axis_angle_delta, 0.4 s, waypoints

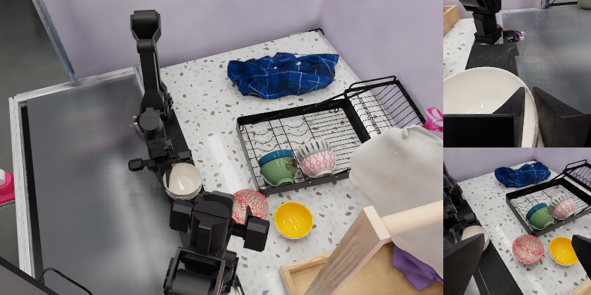R 35 -253 357, 50 70 -51, 82 -57 1, 83. L -63 -9 87, -10 -91 -40, -99 13 -4, 6. Camera -89 -564 1065, 19 53 -83, 94 -34 0

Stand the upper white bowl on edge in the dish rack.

right position: 0.0 0.0 0.0; gripper: 8.3
left position: 0.0 0.0 2.5; rotation: -0.46 0.58 0.67 0.2; gripper: 0.0
